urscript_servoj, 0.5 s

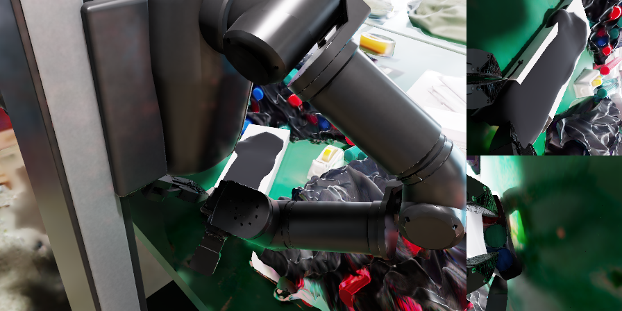R joints -34 -47 123 -125 126 18 59, 136 1 27, 52 51 -68, -46 84 28, 50. L joints 42 47 -49 -119 12 -8 42, 133 91 24, 78 -30 -55, -35 -94 1, 1. Camera -402 -561 716, 57 59 -57, 72 -70 0
servoj([-0.5941, -0.8265, 2.1404, -2.1786, 2.1991, 0.3086, 1.0247]) # right
rq_move(117) # right
servoj([0.7261, 0.8244, -0.8581, -2.0765, 0.2083, -0.1438, 0.7320]) # left
rq_move(252) # left

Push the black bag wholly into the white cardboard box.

servoj([-0.5513, -0.8528, 2.1753, -2.1702, 2.2827, 0.3501, 1.0338]) # right
rq_move(255) # right
servoj([0.7262, 0.8244, -0.8581, -2.0765, 0.2083, -0.1438, 0.7308]) # left
rq_move(255) # left
